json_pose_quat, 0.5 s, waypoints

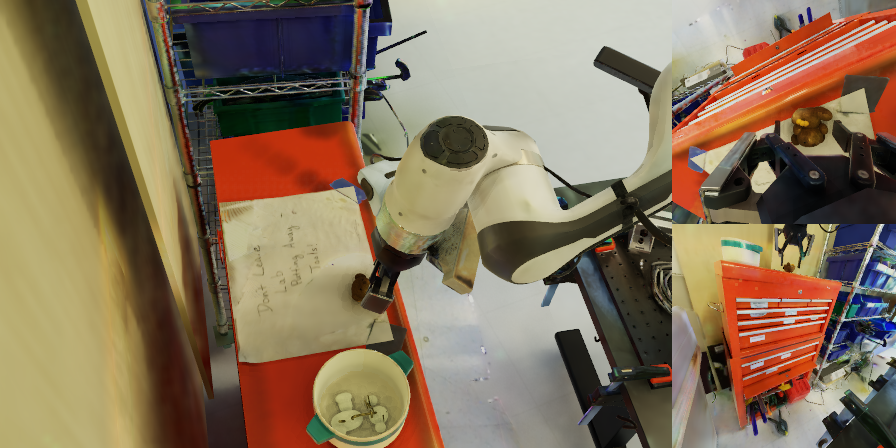R 756 68 351, 19 -10 -98, 38 92 -2, 66. Camera 877 632 1296, -7 -58 -81, -99 11 0
{"arm": {"position": [0.756, 0.068, 0.351], "rotation": [0.105, 0.192, 0.975, -0.033], "gripper": 0.066}}

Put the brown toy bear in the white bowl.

{"arm": {"position": [0.762, 0.070, 0.345], "rotation": [0.100, 0.185, 0.977, -0.025]}}
